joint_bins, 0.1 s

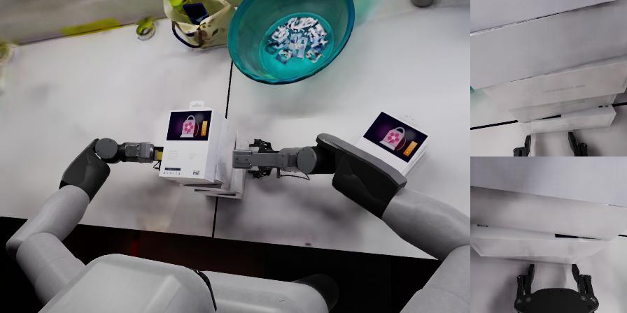R joints 37 29 -70 -93 16 20 28, 373 124 22, 16 79 -59, 98 -4 21, 65. L joints -54 66 92 -62 -48 -43 -64, 379 291 22, 8 -83 -55, -98 3 -19, 66. Camera 152 -202 896, 23 39 -89, 10 -92 -38

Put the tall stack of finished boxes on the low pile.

127 128 127 128 126 127 126 232 129 128 128 128 131 123 132 238
